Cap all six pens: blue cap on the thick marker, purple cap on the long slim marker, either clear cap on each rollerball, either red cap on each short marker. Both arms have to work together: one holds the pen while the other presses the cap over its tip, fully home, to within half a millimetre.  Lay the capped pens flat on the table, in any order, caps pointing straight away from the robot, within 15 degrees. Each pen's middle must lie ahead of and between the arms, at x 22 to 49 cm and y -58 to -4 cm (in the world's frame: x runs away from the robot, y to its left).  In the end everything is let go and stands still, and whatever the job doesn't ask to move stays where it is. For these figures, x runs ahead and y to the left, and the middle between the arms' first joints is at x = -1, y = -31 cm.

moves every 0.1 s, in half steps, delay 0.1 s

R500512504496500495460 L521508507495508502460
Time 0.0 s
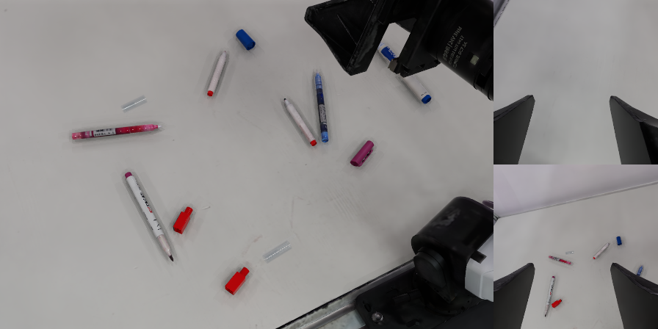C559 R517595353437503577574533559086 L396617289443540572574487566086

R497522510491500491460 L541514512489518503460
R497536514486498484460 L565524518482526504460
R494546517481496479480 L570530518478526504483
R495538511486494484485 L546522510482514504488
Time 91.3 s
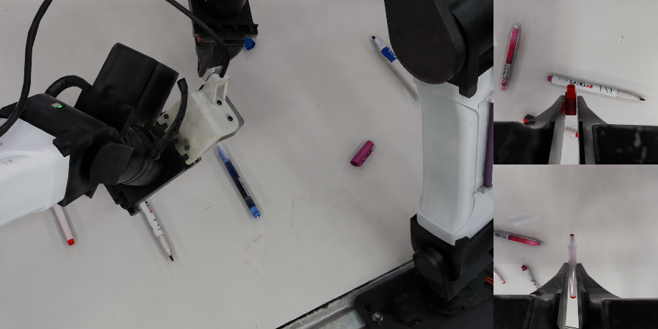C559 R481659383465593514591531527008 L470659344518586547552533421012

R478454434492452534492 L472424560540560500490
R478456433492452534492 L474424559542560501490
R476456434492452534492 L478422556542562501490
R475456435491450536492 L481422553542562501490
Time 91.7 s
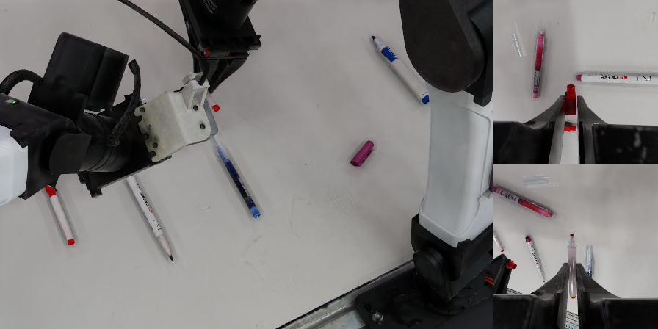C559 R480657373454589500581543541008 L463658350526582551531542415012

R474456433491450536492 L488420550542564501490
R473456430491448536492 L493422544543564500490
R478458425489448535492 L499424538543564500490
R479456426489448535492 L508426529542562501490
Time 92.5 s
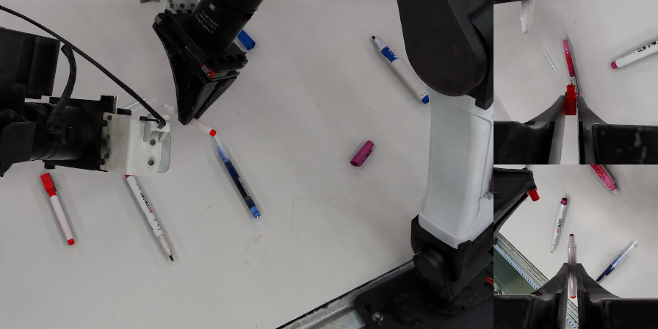C559 R476652358440575471547562562008 L458656357545574550489560421012

R489472452486468522492 L522430509533540497490
R488476458487472520492 L522432505530532495490
R489476465489476517492 L525432504526526493490
R489476469488480514492 L527430500524522492490
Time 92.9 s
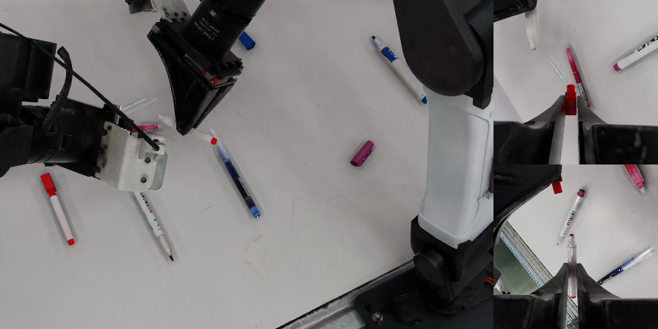C559 R476651353439570462535567566008 L460656356550572548477565427012

R488476471488482514492 L530428502524520492490
R487474473488482514492 L532428499522520491490
R487472477491486513492 L529430501520518492490
R487470482492488512492 L527430500518516491490
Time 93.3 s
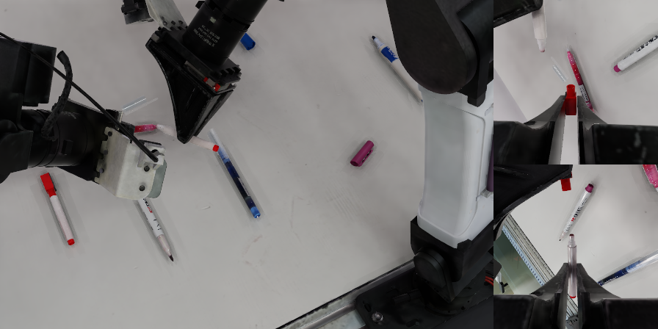C559 R476652350440567457530569566008 L461656356552571549474567430012

R487470486494492512492 L521432502516514490490
R486470488493494510492 L519432503516512490490
R486470488493494510492 L519432503516512490490
R486470488493494510492 L519432503516512490490
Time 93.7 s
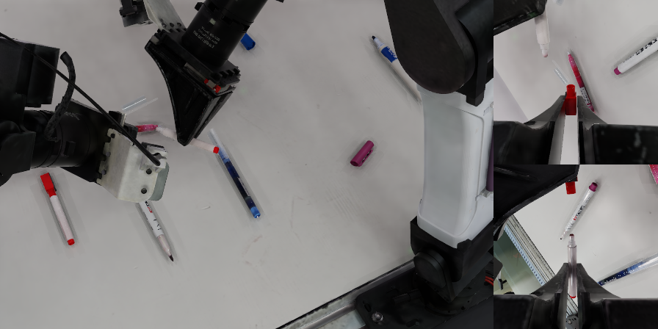C559 R476651349440567455528570566008 L462655356552570548473567431012

R487474491495494511492 L516436504516510490490
R493484492495496506492 L512454504511508492490
R498494495 L507478504505504496490
L502496505
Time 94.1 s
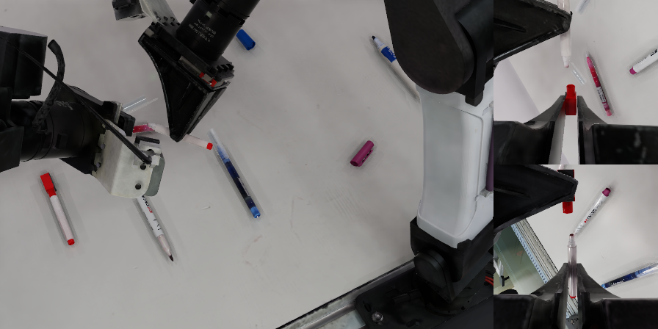C559 R474648348439563452523572565008 L464647355558565550473573438012

L499502506
L497502505
L497502505
L498504504
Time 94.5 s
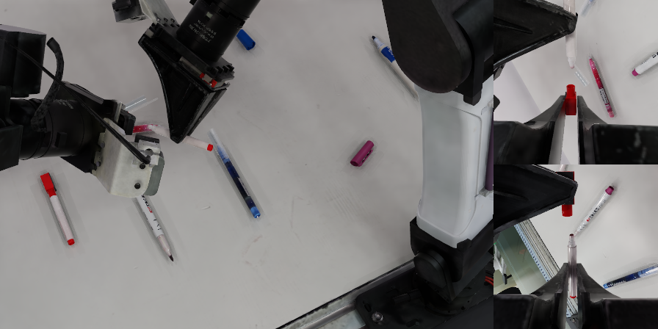C559 R475648348439562451523573564008 L464646355559564550473574438012

L499506502
L498510499
L498512499
L496512498
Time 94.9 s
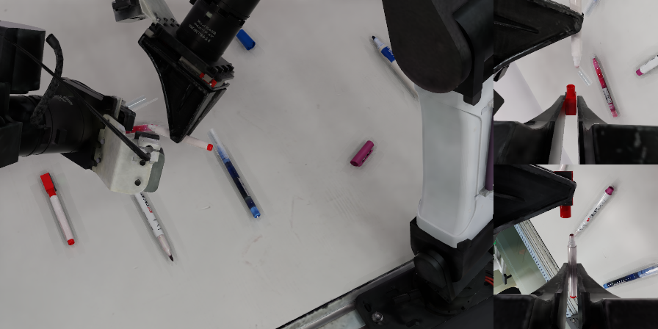C559 R475648348439562451523573564008 L464646356559563551473574439012

L496512498
L496508498
L498506499
L498504499
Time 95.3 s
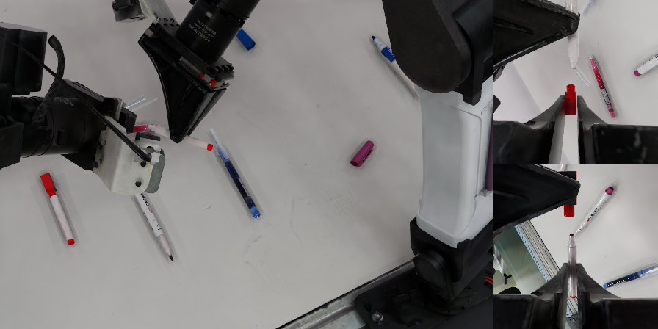C559 R475648348439562451523573564008 L464647356559564550472574438012

hold
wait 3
L503500499
L509502496
L512502495
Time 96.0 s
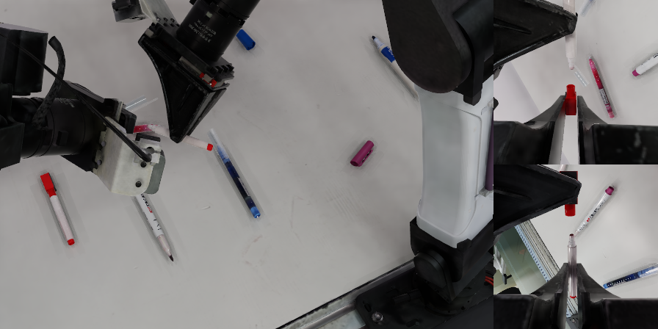C559 R475648348439562451523573564008 L464647356558564550472573438012

L515502492
L518502491
L518500491
L512500495
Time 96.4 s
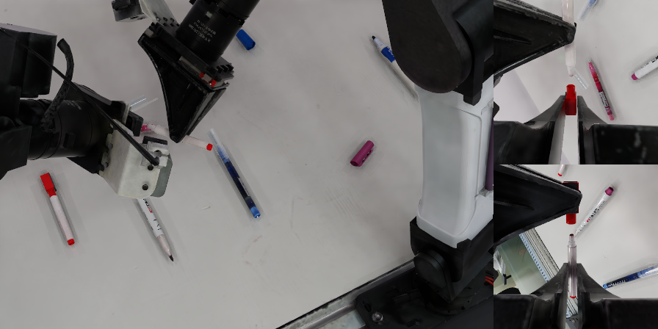C559 R474648348439562451523573564008 L466647355558565549471573438012

L506500496
L506498496
L506498496
L506498496
L506498496
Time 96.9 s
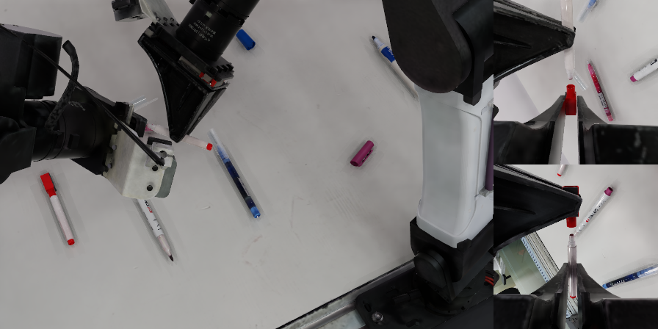C559 R474648348439562452523573565008 L467647355557565549472572437012

L504498497
hold
hold
hold
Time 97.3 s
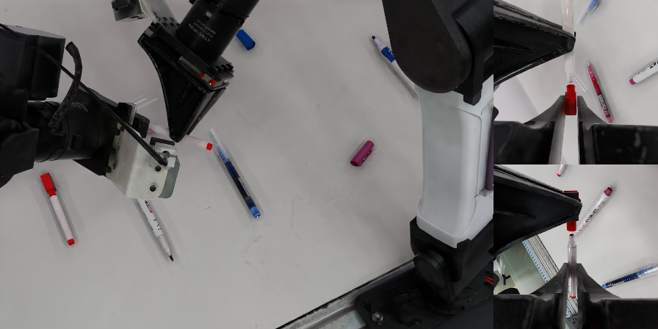C559 R474648348439563452523573565008 L467648355558565550472573437012

hold
hold
L499496497
L499496497
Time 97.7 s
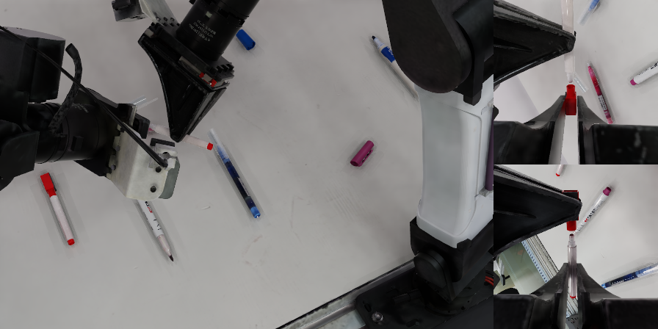C559 R475648348439563452523572565008 L467648355558564550473573438012

R500498500 L507498495
R501500503502502501492 L515498492
L523498490
L529498488
R495498506503500504492 L530498486498502499490
R488496510505500507492 L532498482499506497490
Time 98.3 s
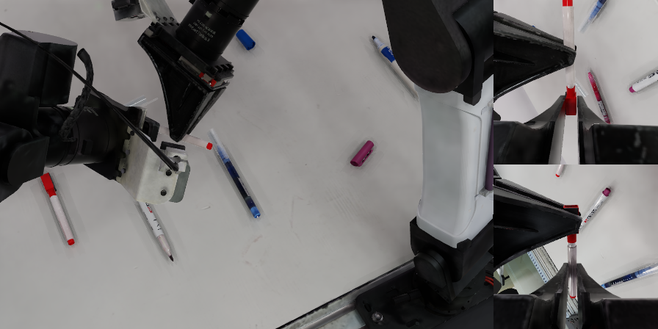C559 R474648348439563452523572565008 L470648354558564550473573437012

R479492519510500512492 L541496476498514495490
R469490525511500517492 L557494468496520491490
R462486530514500521492 L568494461495524488490
R455484535517500524492 L580492454494528486490
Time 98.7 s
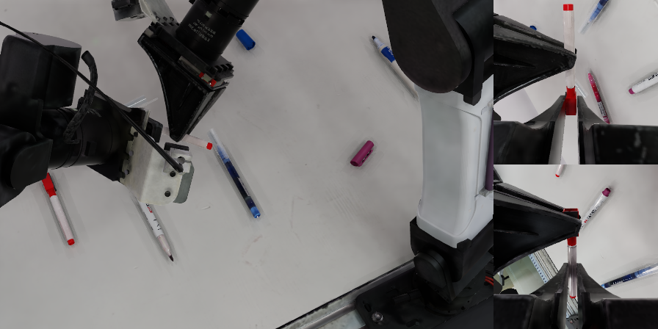C559 R474648348439563452523572565009 L471648354558564551473573437012

R452482536518500525492 L581492452494530486490
R451482538520498526492 L584492451492530485490
R451482538518500525492 L581492452492530485490
R451482538518500525492 L581492452492530485490
R451482538518500525492 L581492452492530485490
R451482538518500525492 L581492452492530485490
R461486532516500522492 L566494460495526488490
R467488526513500518492 L555494468496522491490
R473490522511500514492 L546496472496518491490
R473490522511500514492 L545496474495518493490
R477492518510500512492 L539496477496516494490
R481492515508500511492 L535496480496514494490
R485494512507500508492 L529496483497512496490
R487496511505500507492 L523498485497510496490
R491496509504500506492 L520498488499508497490
R495498506503500504492 L514498491498506499490
R495498504 L514498491498506499490
R495498506 L514498491498506499490
R495496506 L514498491498506499490
R495498506 L514498491498506499490
R495498506 L514498491498506499490
R495498506 L514498491498506499490
R495498506 L513498493498506499490
R495498506 L513498493
R495498506 L511498492
R495498506 L510498494
R495498506 L510498494
R495498506 L510498494
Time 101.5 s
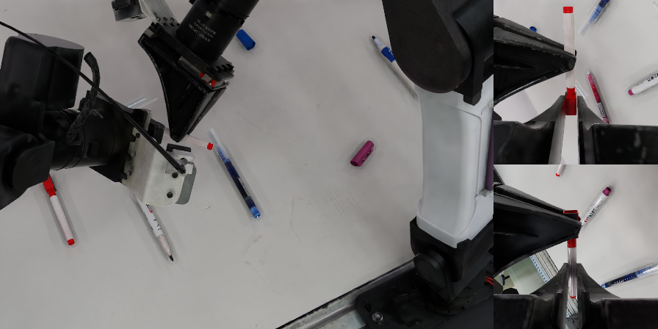C559 R475648348439563452523572565008 L471648353558564551473573437012

R495498506 L510498494
R495498506 L509498496
R495498506 L509498496
R495498506 L509500496
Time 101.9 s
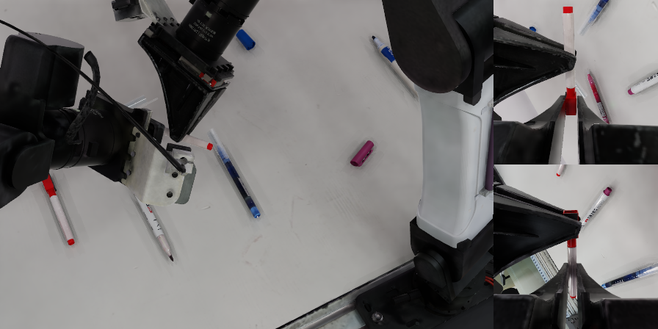C559 R474648348439563452523572565008 L471648353557565550473573437012

R495498506 L509500496
R495498506 L509500496
R495498506 L509498496
R495498506 L508500497
R495498506 L508500497
R495498506 L508500497
R495498506 L508500497
R498500504 L501490489501504498518
R501500503502500501492 L492482485501502498518
L480468474499502497517
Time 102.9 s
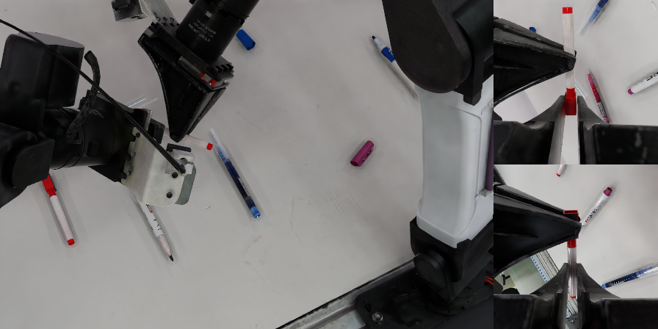C559 R474648349438563453522572566008 L473647351560565548471573438019

R514500487492500494492 L438458484504490502500
R523500485494508486492 L420466497500482504500
R535504484498514479492 L413484503495476506500
R548508489504524471492 L407506510483470507500
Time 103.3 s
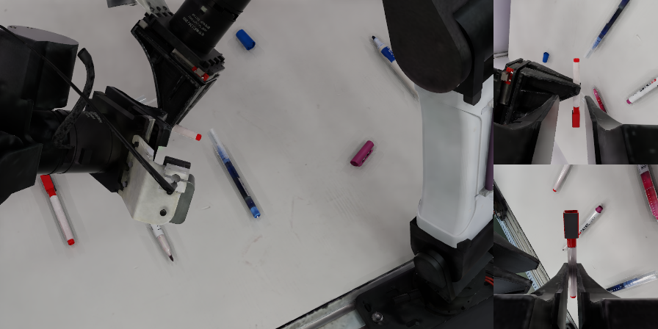C559 R471648352434562457519569570008 L477638344567561542470574441028

R562510494509530464492 L408510518478466507500
R572514496513536457492 L410506526477464506500
R575518503514540455492 L414498532475462505500
R580530507515544454492 L415508539471460503500
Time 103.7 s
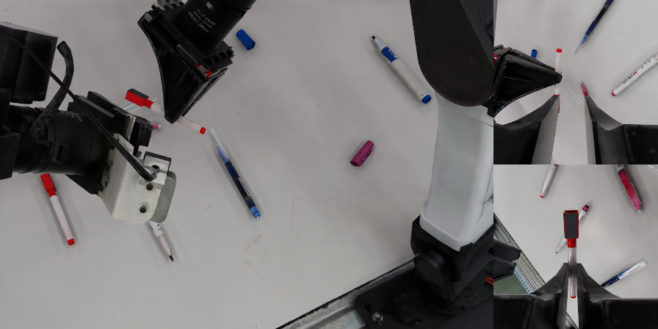C559 R473647355434569471531560574009 L473637341567565537471568433028

R585536510516544452492 L415526542467458503500
R588538512516546452492 L418552546462458503500
R591540515518546451492 L419568548459458506500
R593544516518546451492 L423570553461458505500
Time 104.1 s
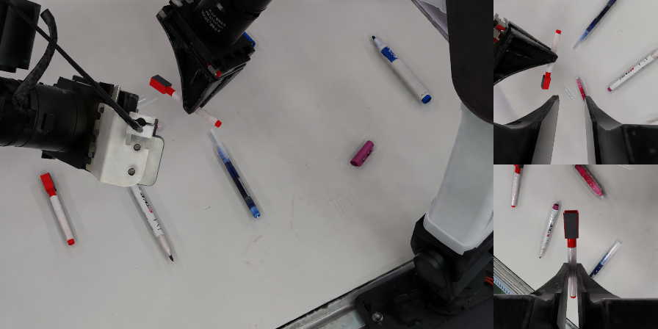C559 R478649361440579492551546572009 L470635343567567533478560423028

R593548516518546451492 L425566558463460506500
R591552515519546454492 L427564559464460504500
R588556509519546454492 L426566561463460506500
R580560503521544455492 L427568559461460505500
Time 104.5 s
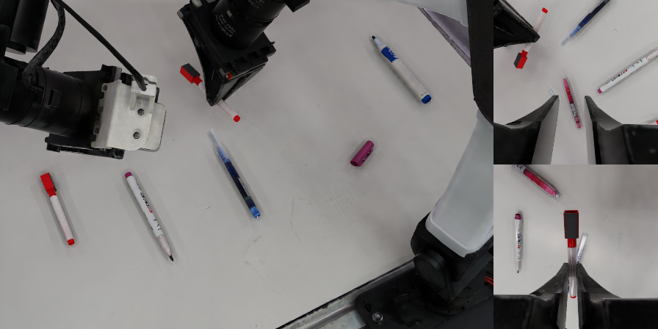C559 R485654368451586513570529565009 L469640348566570526485547413028

R569562497521542455492 L426570556461460505500
R560564493517536462492 L428570553461460505500
R556566491514532464492 L428570548461462505500
R555554490508524471492 L428560539471466508500
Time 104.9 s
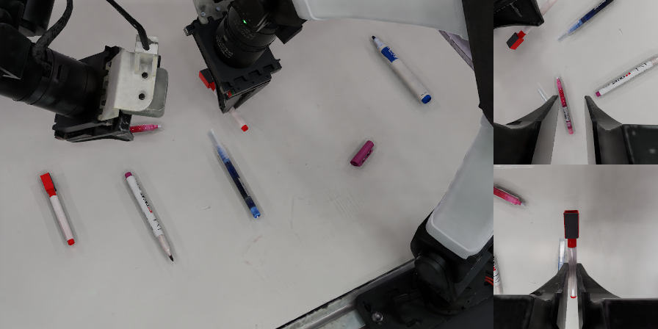C559 R488661370464589529582515556009 L468645354566572520492533406028

R552554486502518474492 L429558538471466508500
R549556483497512476492 L428556535472468510500
R550560476495510475492 L430552540475468510500
R552560473493508474492 L428556539475468510500
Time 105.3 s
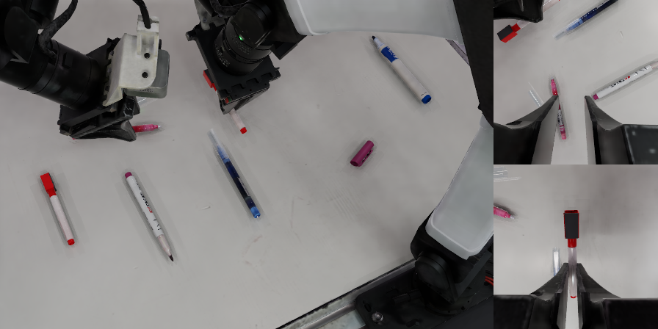C559 R488664372467587536585511552009 L468648357567572515497523403028

R552558473493508474492 L425558531472468510500
R552554473492506476492 L426556534475470510500
R550550472492506476492 L427550532478472511500
R551550470490506475492 L428552530478472511500
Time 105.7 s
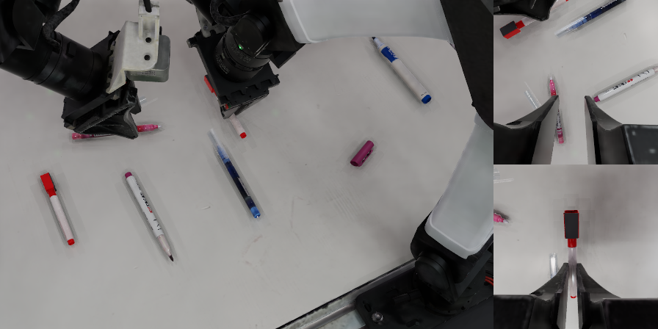C559 R488667373467587537585511551008 L468650359568573512501515401028

R551550470490506475492 L428554530478472511500
R554548469490506475492 L428550530481474511500
R555546468490506475492 L427550528485474512500
R555540468490506475492 L425546522486476513500
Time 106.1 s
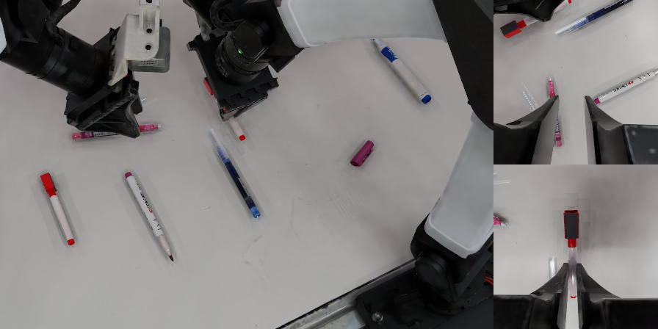C559 R488669373467587537585511551008 L468652361568572509504509400029

R554538469490506475492 L427542523490476515500
R555538468489506474492 L429542524493478514500
R555538468489506474492 L430540527493478514500
R550534469490504475492 L433540526494480515500
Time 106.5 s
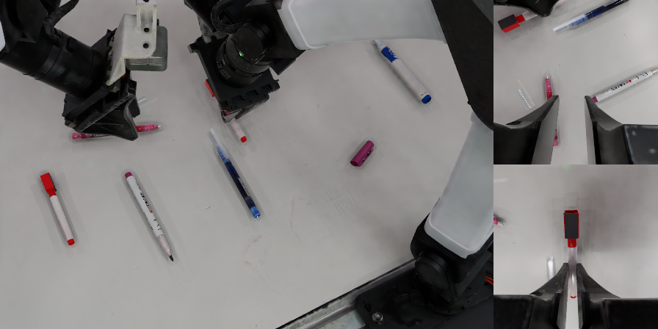C559 R489670373468587537586510550008 L466653361568573509506506400029

R541526472490504479492 L449532521497486514500
R529516479492502485492 L471518512500492513500
R518508487496500491492 L491504509504498509500
R510502494 L499498506506500505500
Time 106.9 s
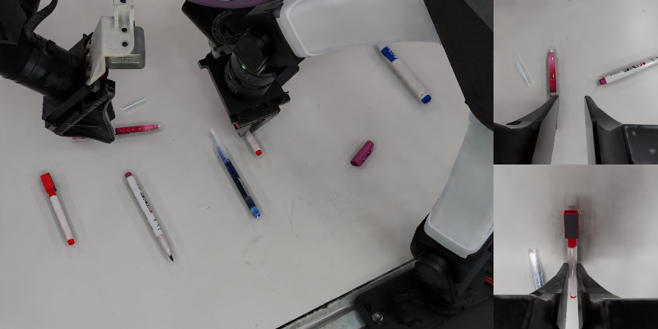C559 R494674369477591535587504548008 L458658363564576511514502401029

R504500497 L502496505
L503494504
L504494500
R495498502 L506494496
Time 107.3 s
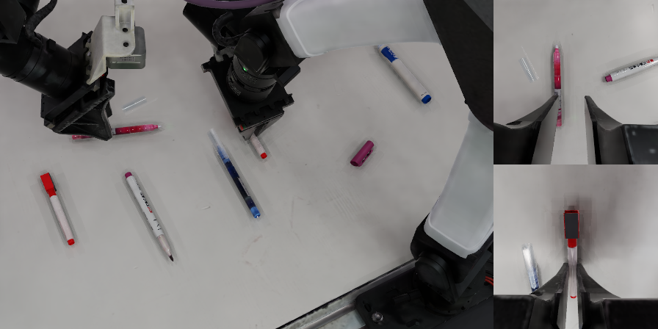C559 R495674369479592534588503548008 L457658364562577513515504401029

R496498503 L506494496
R496498503 L505496496
R496498503 L502496496
R496498503 L500496496
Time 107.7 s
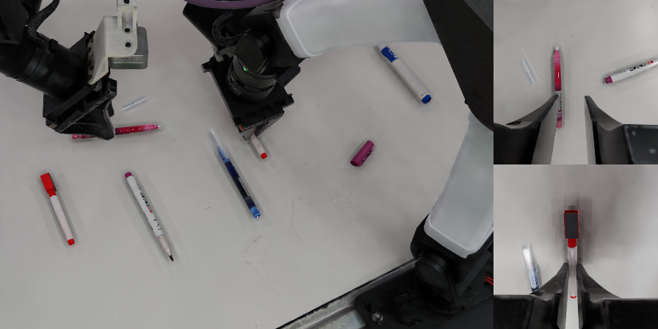C559 R495674369479592534588503548008 L458658364562577513514505401029

R496498503 L500496496
R496498503 L500496496
R496498503 L499494497
R496498503 L501492498
R496498503 L500492500
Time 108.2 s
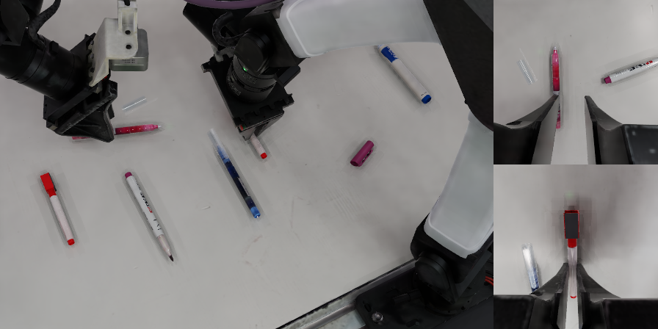C559 R495674369479592534588503548008 L458659364562577512514504401029

R497498501 L500492500
R497498501 L500494500
hold
hold
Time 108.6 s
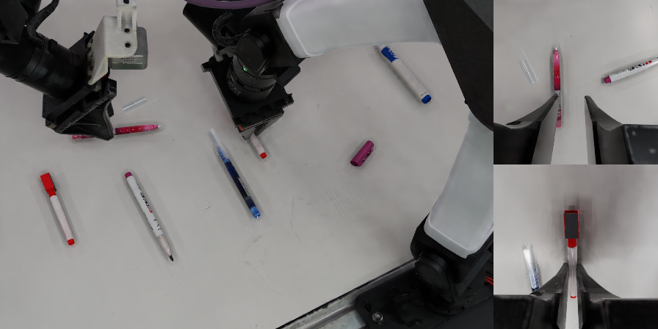C559 R495674369479592534588503548008 L458658364562577513514505401029

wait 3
R498496499500500500527 L503498504
R498494499500500500527 L504496509
R500480500500500500524 L507494517
R500464500 L508490524
